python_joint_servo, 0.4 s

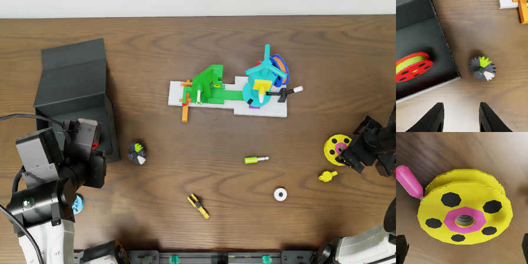R joints -26 103 60 -45 -16 103, 298 -350 53, 16 21 -96, -77 63 1, 91. L joints 16 53 51 -56 16 23, 235 276 210, 56 -9 -82, -17 -99 0, 27. Camera 42 40 915, 33 2 -94, 0 -100 -2
right.servo_j([-0.458, 1.791, 1.055, -0.783, -0.275, 1.806])
right.gripper.move(0.091)
left.servo_j([0.286, 0.917, 0.887, -0.986, 0.271, 0.407])
left.gripper.move(0.027)

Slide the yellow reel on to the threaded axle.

right.servo_j([-0.445, 1.816, 1.020, -0.716, -0.274, 1.825])
right.gripper.move(0.092)
left.gripper.move(0.028)
